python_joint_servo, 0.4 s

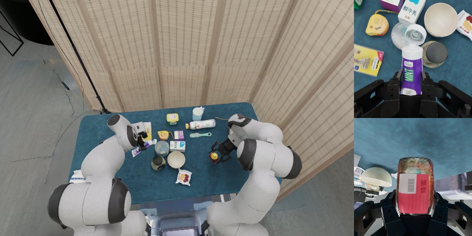R joints -30 25 11 -123 30 99 -30, 400 -246 113, -42 73 -54, -82 -56 -13, 54. L joints 10 -9 -13 -146 -29 139 44, 455 189 199, 7 -29 -95, -94 -35 4, 27. Camera -85 -2 1257, 57 -1 -82, -2 -100 0
right.servo_j([-0.524, 0.444, 0.192, -2.148, 0.530, 1.728, -0.527])
right.gripper.move(0.054)
left.servo_j([0.178, -0.150, -0.224, -2.549, -0.509, 2.423, 0.767])
left.gripper.move(0.027)

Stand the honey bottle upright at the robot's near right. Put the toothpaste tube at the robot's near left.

right.servo_j([-0.614, 0.598, 0.124, -2.109, 0.571, 1.566, -0.459])
right.gripper.move(0.014)
left.servo_j([0.069, -0.265, -0.218, -2.635, -0.679, 2.353, 1.094])
left.gripper.move(0.000)
